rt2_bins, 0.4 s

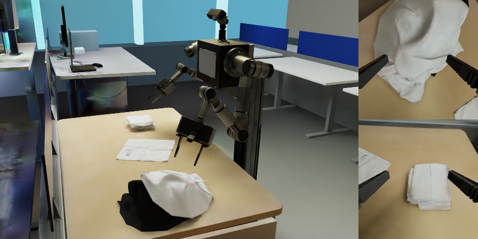R 393 -400 205, 79 -1 -62, 1 -100 3, 92. L 510 491 192, 43 13 -90, 66 -72 22, 92. Base. Head 0 50. Camera 1025 1718 862, -35 -87 -34, -93 37 0

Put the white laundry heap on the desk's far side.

0 128 128 128 128 128 128 0 130 132 125 122 125 146 0 128 128 128 128 128
